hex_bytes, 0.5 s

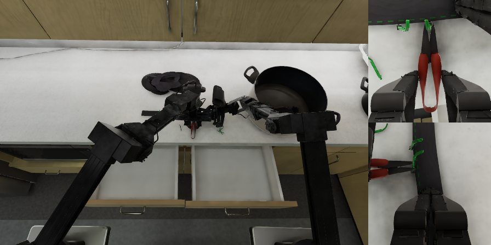R 93 749 430, -74 66 11, 16 0 99, 0. L 50 738 367, 11 99 -1, 99 -11 -10, 24. Camera 766, 1 89 46, 100 -1 0

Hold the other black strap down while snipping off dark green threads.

800800800800800800FFF7FA8017FE7E97FF800AD9
